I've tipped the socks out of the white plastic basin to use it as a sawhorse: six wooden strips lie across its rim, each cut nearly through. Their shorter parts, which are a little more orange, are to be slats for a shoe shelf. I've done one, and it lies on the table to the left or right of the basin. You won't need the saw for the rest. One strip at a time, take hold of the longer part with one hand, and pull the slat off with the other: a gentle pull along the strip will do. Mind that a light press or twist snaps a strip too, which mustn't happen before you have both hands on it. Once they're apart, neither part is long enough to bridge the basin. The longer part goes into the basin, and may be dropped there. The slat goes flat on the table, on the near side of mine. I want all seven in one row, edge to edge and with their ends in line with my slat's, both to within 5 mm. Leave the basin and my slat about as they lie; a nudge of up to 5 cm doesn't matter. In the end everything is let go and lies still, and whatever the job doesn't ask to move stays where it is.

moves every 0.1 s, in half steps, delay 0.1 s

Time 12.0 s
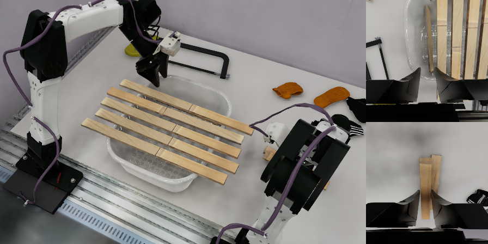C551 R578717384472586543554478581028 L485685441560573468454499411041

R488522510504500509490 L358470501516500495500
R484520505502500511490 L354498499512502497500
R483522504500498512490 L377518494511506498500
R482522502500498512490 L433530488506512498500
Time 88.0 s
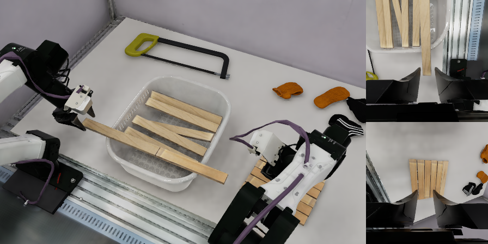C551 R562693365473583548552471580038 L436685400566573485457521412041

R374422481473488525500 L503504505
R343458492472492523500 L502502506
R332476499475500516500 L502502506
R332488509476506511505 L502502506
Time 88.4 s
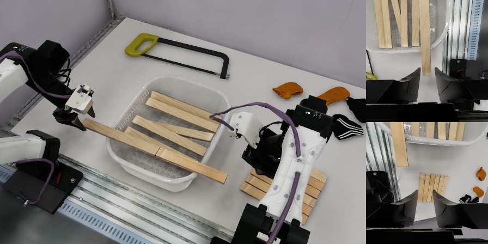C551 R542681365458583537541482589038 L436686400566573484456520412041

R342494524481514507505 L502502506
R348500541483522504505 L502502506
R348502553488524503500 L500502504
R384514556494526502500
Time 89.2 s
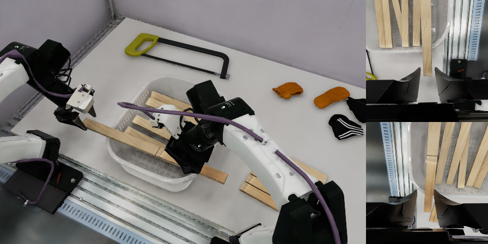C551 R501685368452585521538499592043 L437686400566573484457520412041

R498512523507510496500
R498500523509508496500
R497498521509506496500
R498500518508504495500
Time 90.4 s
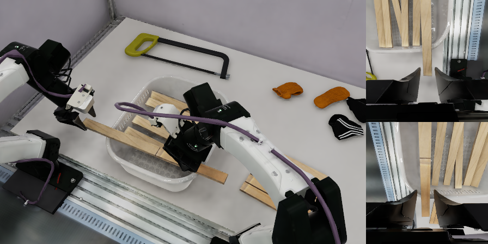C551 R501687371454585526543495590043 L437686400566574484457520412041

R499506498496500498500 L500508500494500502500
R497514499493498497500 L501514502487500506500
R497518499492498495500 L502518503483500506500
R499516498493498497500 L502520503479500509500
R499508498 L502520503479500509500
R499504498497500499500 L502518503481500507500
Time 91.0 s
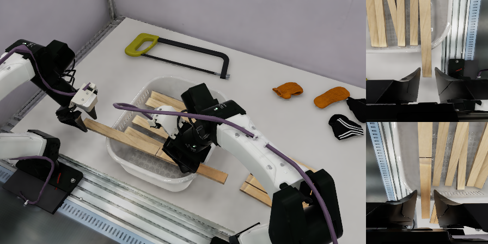C551 R501690372456587523543498590043 L437689401563575478456510411041

L502514503486500504500
L501508502492500503500
hold
hold
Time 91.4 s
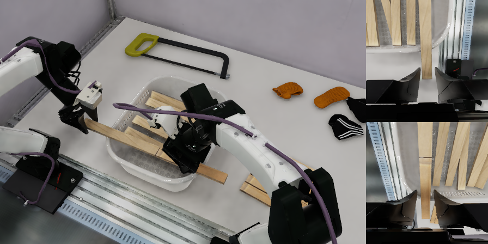C551 R501690372456587523543498590043 L437691401560575472456501410041

hold
hold
L500498500499500498474
L502498499499500498474
L502498499499500498481
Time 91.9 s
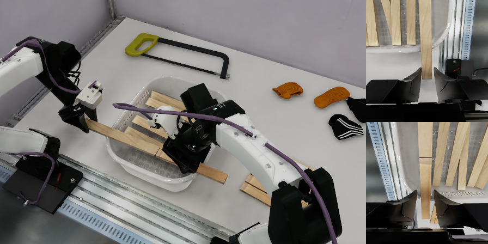C551 R501690372456587523543498590043 L437691401560575472456501410031

L502498499499500498488
L502498499499500498488
L502498499499500498488
R500500500500500500471
R500500500500500500471
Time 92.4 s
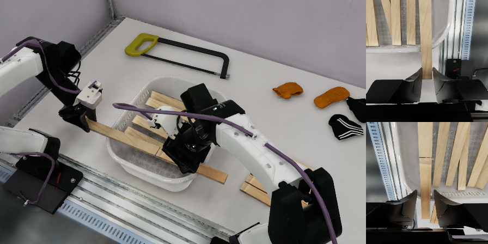C551 R501690372456587523543498590040 L437691401560575472456501410028

R500500500500500500478
R500500500500500500487
R500500500500498500487
R500500500500498500487
R511498495 L503496501
R520496490 L503494501
R527490487 L503488501
R533482481 L503482501
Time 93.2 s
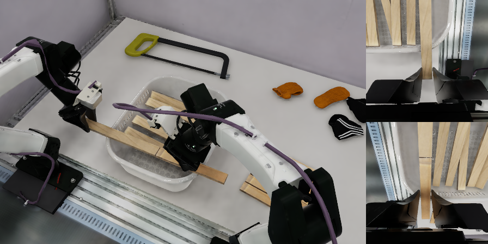C551 R501690372456587523543498590028 L437691401560575472456501410028

R537468476 L501470502
R540456474 L501458502
R537448476 L499452503
R530442483 L498452501
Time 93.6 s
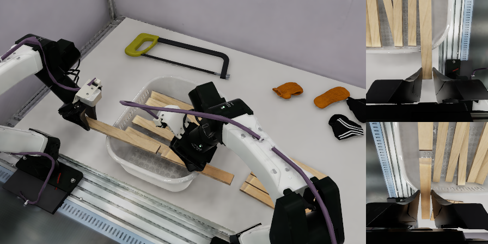C551 R505687370456587522543499590028 L438688401561574471456501410028

R521458484 L496466498
R514474484 L496478498
R507486486 L496486498
R505488490 L498488501
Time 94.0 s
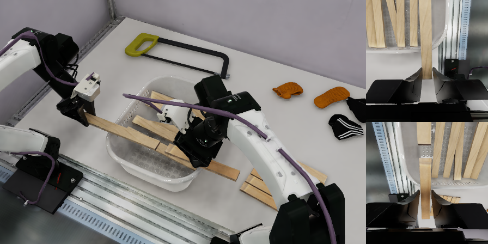C551 R507682369457588522543499590028 L437685401561574471456501410028

R503486493 L499488503
R503486493 L499488503
R502486496 L499490503
R502488499 L499494503
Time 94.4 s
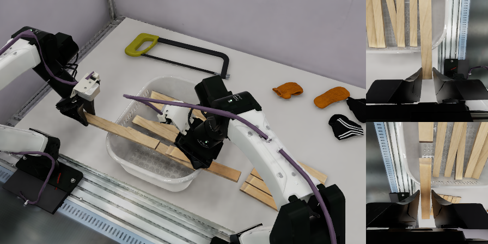C551 R508682368457588521542499591028 L437684401561574471456501410028

R500494500
hold
hold
hold
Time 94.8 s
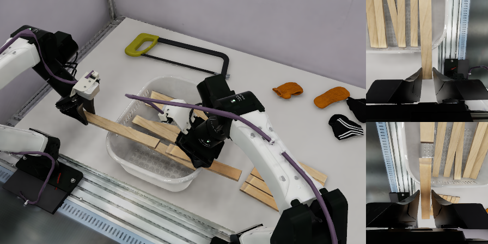C551 R508680368455587522542498591028 L437683401561574471456502410028

R553502482503504498490 L532502494
R604502466507508496490 L565502489
R653504449510510493490 L596502486
R664510430509504492490 L607504493503492501490
R651526424503494491490 L609506506503482501490
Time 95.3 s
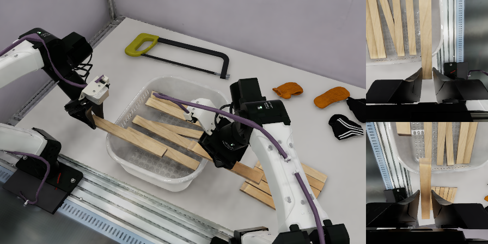C551 R525677366459585534552491585028 L445683396558574466449500414028

R635538425500488493490 L610508512503480501490
R603564434500482496490 L594506516504480500490
R577582446503480498490 L577500519507482496490
R537618464506478498490 L553492523509484492490
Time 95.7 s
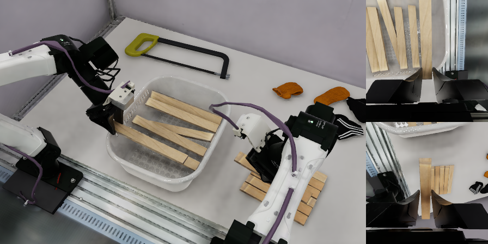C551 R551681356469586540560485579028 L458685394555576465451496413028

R516640480511482498490 L536486522511488491490
R501654497514486496490 L527488520509490492514
R505652511518494491490 L523490516507494493512
R511626521518498491490 L521490515507496493512
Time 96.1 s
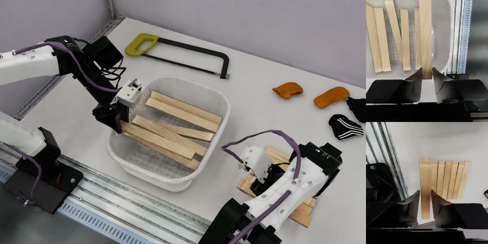C551 R552702350465585539555486582028 L461685395557575468455497411034

R517604527518500491490 L518492512508496495500
R520568527515500493490 L515468512508496495500
R515548524511500495490 L509446511505496497500
R507528515506500498490 L492426536504474502500
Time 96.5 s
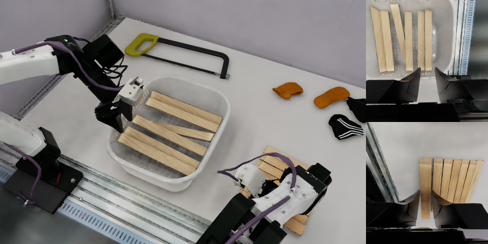C551 R554717352468584543554479581028 L463682397560575471456501410040

R498520508 L472426556500450512500
R491516501 L445446585495422525500
R485518495497500507490 L429462608491400530500
R483518492497500507490 L434482593488410529500
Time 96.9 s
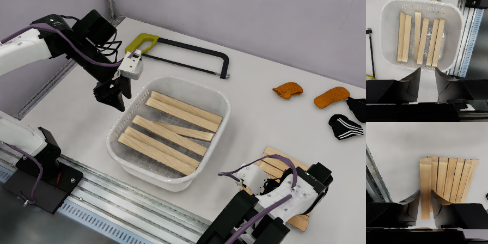C551 R556718355472584546553474580028 L463668406565575488477505403040

R483518492497500509490 L441496571489426526500
R485516491495502508490 L458506534489454519500
R491508497499502506490 L471508514493474514500
R496504498 L479508504495486510500
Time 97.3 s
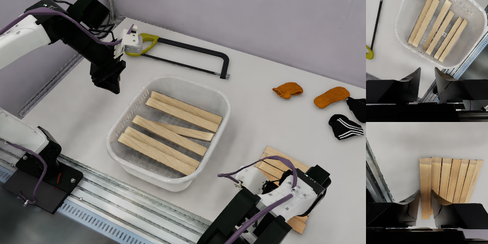C551 R555720354469584545554476581028 L458666417559580507511501401040

L484506501497492507500
L487504501499494506500
L488504500
L490504499
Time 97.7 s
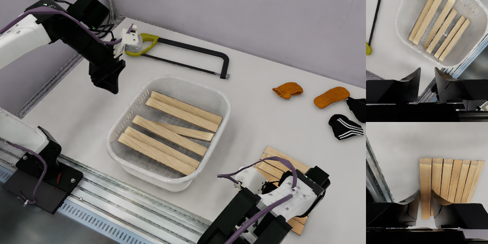C551 R554720353468583545554477581028 L456666417557582508514500401040

L493504500
L496502500
hold
hold
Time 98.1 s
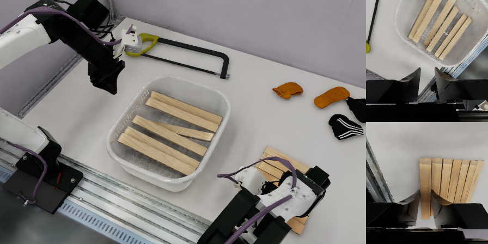C551 R554720354469583546554476580028 L455666418555583508516500401040

hold
hold
R500500500498500501514
R500500500498500501510
R500500500498500501509
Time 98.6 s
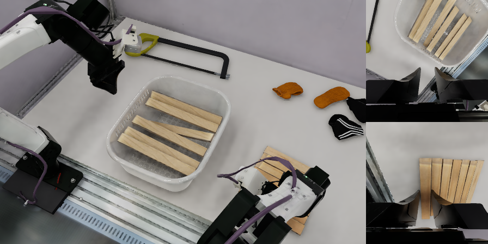C551 R554720354469583546554476580033 L455666418555583509516500401040

hold
hold
hold
R505468504
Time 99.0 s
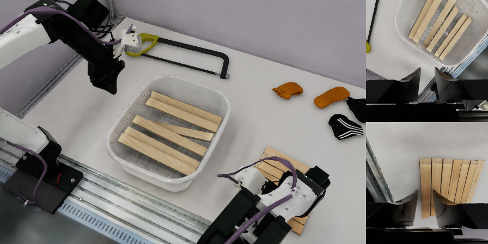C551 R554720353469583545555477580038 L455666418555583509516500401040

R510436508498500501500
R533402526492500505516
R548384538485500510516
R556384542475500516528
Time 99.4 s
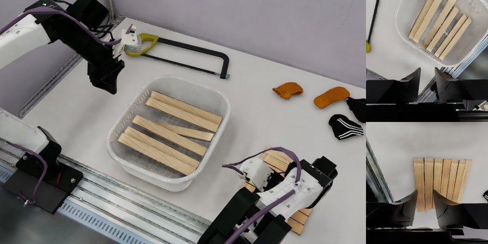C551 R558710357470583547555475580047 L455666418556583509516500401040

R553394537468500521516
R547398529466498522527
R543394522467498519516
R529418508468498516516
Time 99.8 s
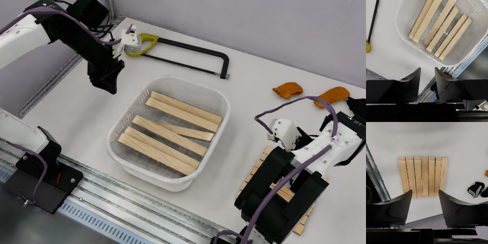C551 R571693369464584540557485581077 L455666418556583509516500401040

R513440494469498515505
R492470477474496512500
R483486470479496509500
R483496473483496504500
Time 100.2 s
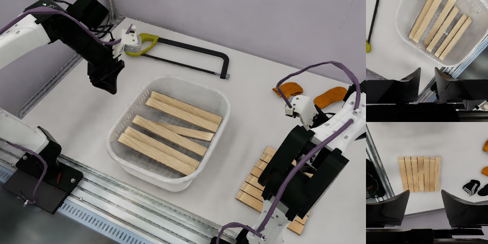C551 R576684373458584534557496582087 L455666418556583509516500401040

R488496477488496500500
R494496483490496499500
R495496484492496498500
R497496488493496497500
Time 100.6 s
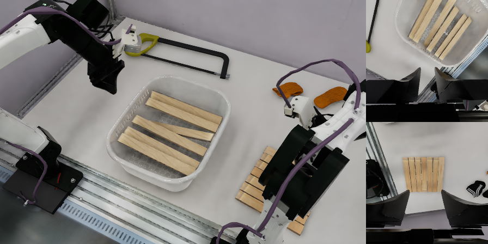C551 R575683371456585531557500582087 L455666418556583509516500401040

R497496492
R501498497
hold
hold
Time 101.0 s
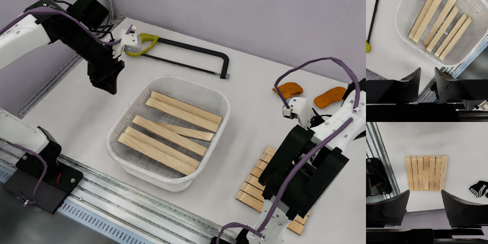C551 R574683369457586527556502583087 L455667417555583509516500401040

hold
hold
hold
hold
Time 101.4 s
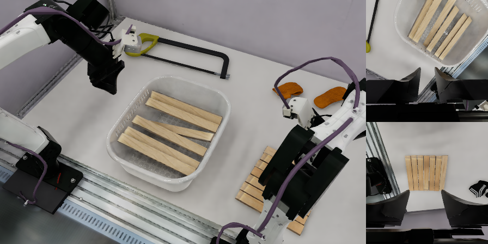C551 R574683369457586527556502583087 L455667417555583509516500401040

hold
hold
hold
hold
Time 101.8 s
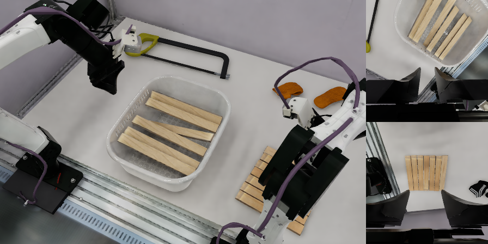C551 R574683369457586527556502583087 L455667417555583509516500401040

hold
hold
hold
hold
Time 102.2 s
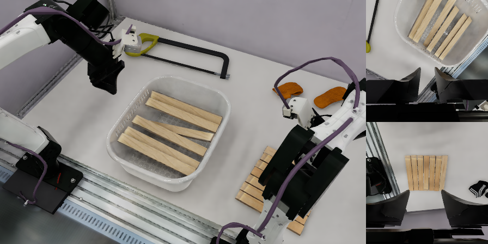C551 R574683369457586527556502583087 L455667418555583509516500401040

done
